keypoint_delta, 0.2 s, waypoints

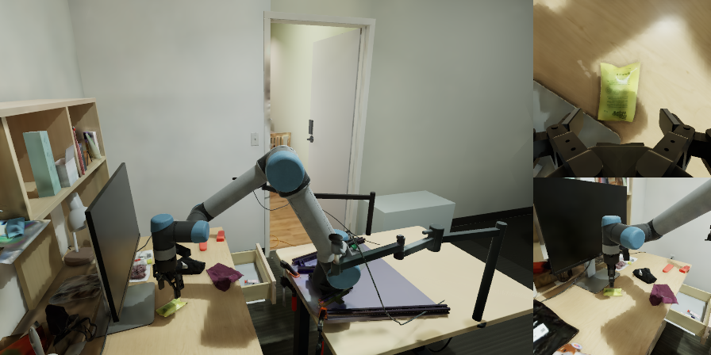R -362 730 916, 0 100 0, 82 0 -57, 85. Camera 813, 0 30 95, 100 0 0

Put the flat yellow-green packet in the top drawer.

R498518501502499502500499499
